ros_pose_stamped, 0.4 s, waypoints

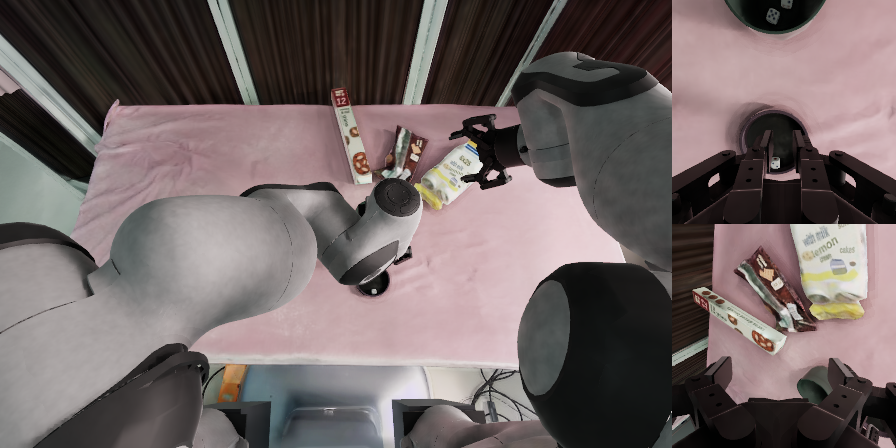R 556 -307 202, 34 54 -77, -76 -31 -57, 85. L 364 -130 68, 0 1 -100, 4 -100 -1, 19. Camera 119 -53 857, 40 2 -91, -2 -100 -3
right_pose: {position: {x: 0.5562, y: -0.3065, z: 0.2020}, orientation: {x: -0.810, y: 0.476, z: -0.012, w: 0.342}}
right_gripper: {position: 0.0847}
left_pose: {position: {x: 0.3637, y: -0.1299, z: 0.0684}, orientation: {x: -1.000, y: -0.018, z: 0.000, w: 0.005}}
left_gripper: {position: 0.0190}

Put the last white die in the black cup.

right_pose: {position: {x: 0.5560, y: -0.3065, z: 0.2020}, orientation: {x: -0.810, y: 0.476, z: -0.012, w: 0.342}}
right_gripper: {position: 0.0850}
left_pose: {position: {x: 0.3282, y: -0.1211, z: 0.0425}, orientation: {x: -1.000, y: -0.023, z: -0.001, w: 0.002}}
left_gripper: {position: 0.0191}
